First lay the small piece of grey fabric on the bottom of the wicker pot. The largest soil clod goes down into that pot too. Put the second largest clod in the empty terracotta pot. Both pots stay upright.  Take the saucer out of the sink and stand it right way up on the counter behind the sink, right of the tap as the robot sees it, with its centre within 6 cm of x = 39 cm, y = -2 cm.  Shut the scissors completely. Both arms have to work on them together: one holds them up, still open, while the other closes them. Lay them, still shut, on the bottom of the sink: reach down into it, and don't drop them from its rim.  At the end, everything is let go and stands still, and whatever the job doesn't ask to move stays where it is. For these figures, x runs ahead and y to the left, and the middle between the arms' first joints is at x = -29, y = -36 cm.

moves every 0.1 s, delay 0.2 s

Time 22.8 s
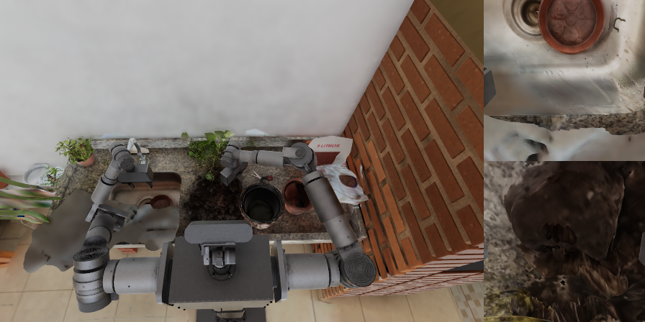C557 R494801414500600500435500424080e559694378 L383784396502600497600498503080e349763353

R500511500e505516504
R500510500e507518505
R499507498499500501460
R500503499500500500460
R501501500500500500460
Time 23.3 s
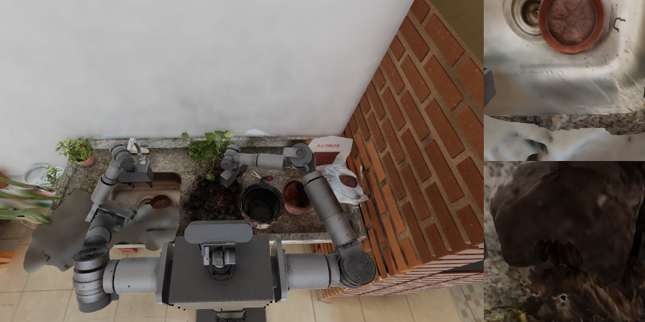C557 R494806414500600500435500424061e560700380 L383784396502600497600498503080e349763353

R500500500500500500460
R500500500500500500460
R504479498
R507457497
R511449499
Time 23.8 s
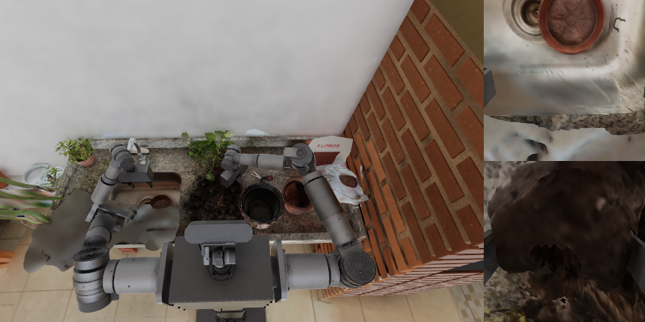C557 R494803413500600499435499424061e562697380 L383784396502600497600498503080e349763353

R514449499
R516449498501499500490e526472497
R516450497e526475496
R516451492
R518453489
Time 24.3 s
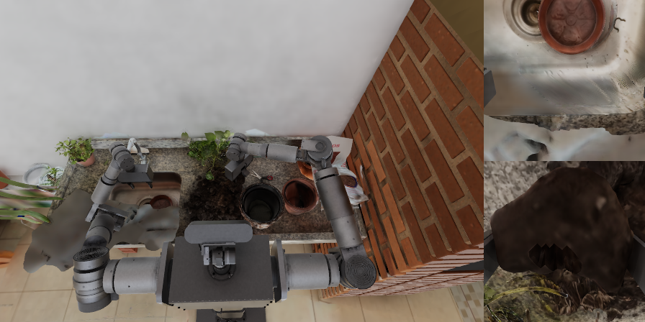C557 R501777411500600500436500423061e571682378 L383784396502600497600498503080e349763353

R519456483501499501490
R519459478501498501490
R521463472
R521467468501498500490
R521469466
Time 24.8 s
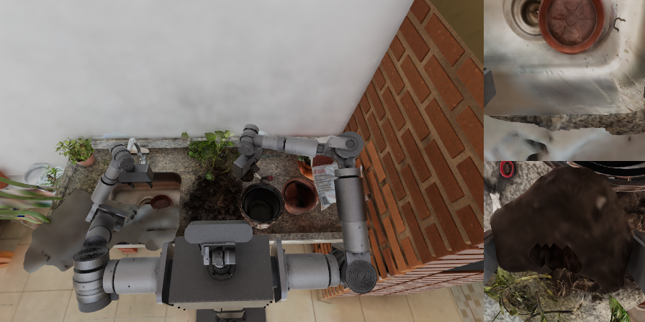C557 R511756400499600500438499422061e585667372 L383784396502600497600498503080e349763353

R520470465501498500490
R520470464
R520470465501499500490
R512482481
R504494497
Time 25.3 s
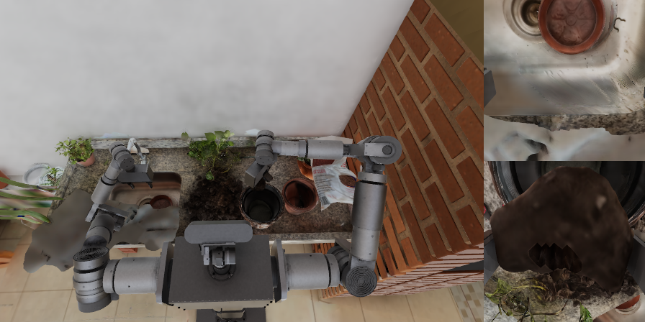C557 R523740379500600500441500420061e598655363 L383784396502600497600498503080e349763353

hold
hold
R498507500499499501490e499502502
R496525500498496501490e496505505
R495547498496494501490e491509509
R496565493494492502490e487512513
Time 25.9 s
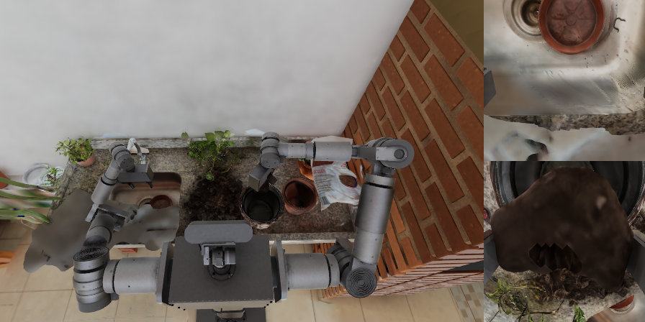C557 R522746379498600499444498417061e599654363 L383784396502600497600498503080e349763353

R499574490494490503490e484514514
R506576486494490502490e482515514
R511572484494491502490e482515514
R511561483495492502490e483514512
R512547485496494501490e486511509
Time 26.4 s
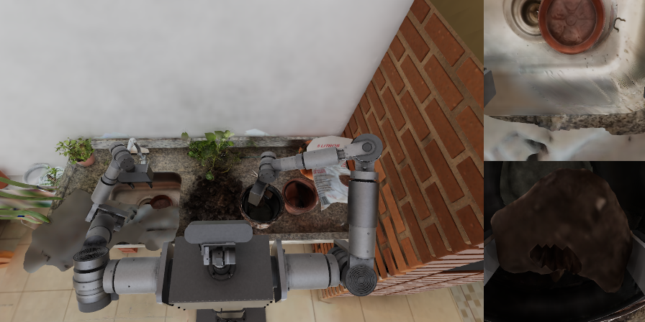C557 R522780374493599489458487410061e593659367 L383784396502600497600498503080e349763353

R508528490498496501490e492507506
R505511495e497503502
R502502498
hold
hold
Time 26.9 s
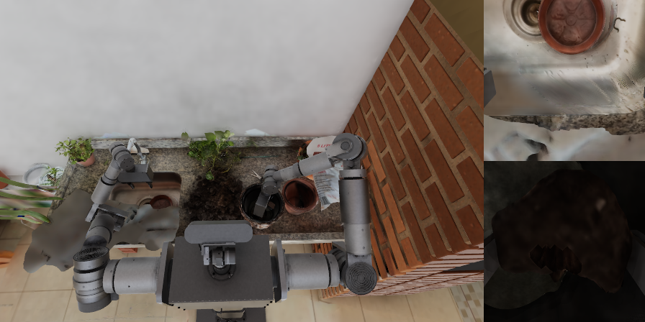C557 R526793370493599485464483408060e588663371 L383784396502600497600498503080e349763353

hold
R500504501
R500507501500499499490
R500507500
R500507500
R501504500500500500514
R500501499500500500513
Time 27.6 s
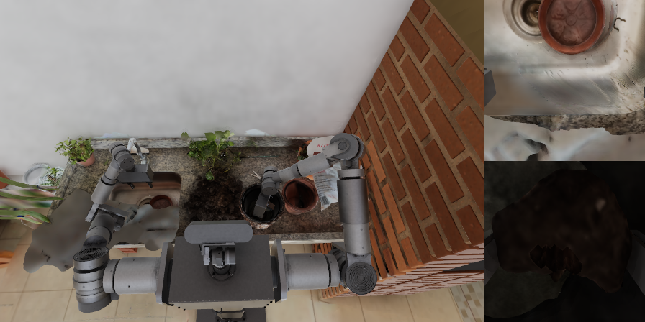C557 R526796370494599485465484408060e587664371 L383784396502600497600498503080e349763353

R499500500500500500508
hold
hold
hold
R500477503
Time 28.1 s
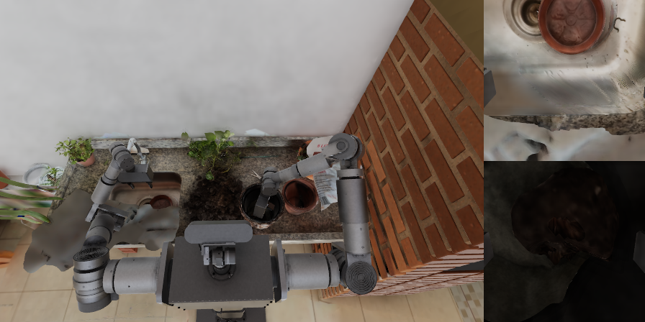C557 R526796370494599485465484408074e588663370 L383784396502600497600498503080e349763353

R500454506500498499500
R494445510501496499500
R489444510501495499500
R479449515501494499506
R472454520500493499506
R466462525500493499500
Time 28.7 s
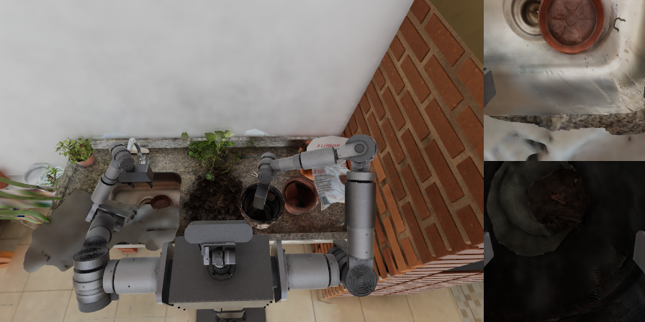C557 R522771374498599484472484405077e588656366 L383784396502600497600498503080e349763353

R461468527501494500500
R460471526500493500500
R459471527500493500500
R459473525500494500500
R459472526500494500500
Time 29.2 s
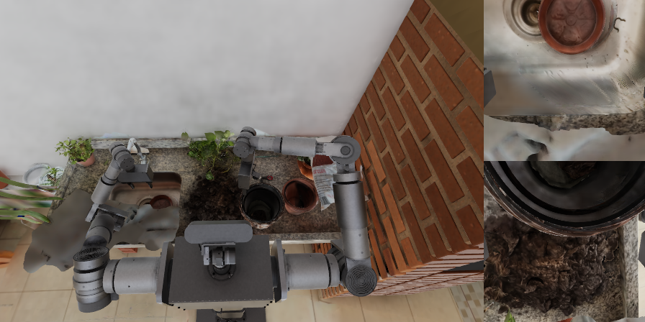C557 R504752388502599485485485402079e573658366 L383784396502600497600498503080e349763353

R475485513500496500500e470517503
R490497502e492510504
R498501499
hold
hold
